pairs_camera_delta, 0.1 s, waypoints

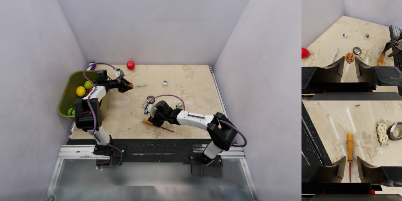R 25 144 955, -60 21 78, 34 -81 48, 41. L -142 -104 959, 91 -18 37, 37 76 -54, 32. Camera 953, 1 -52 -86

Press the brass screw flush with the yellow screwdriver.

R: position x=-5 y=+16 z=+17 rotation rx=-0.6 ry=+0.6 rz=+0.2 grip=+1 | L: position x=+0 y=+0 z=+0 rotation rx=-0.1 ry=+0.0 rz=+0.5 grip=-32
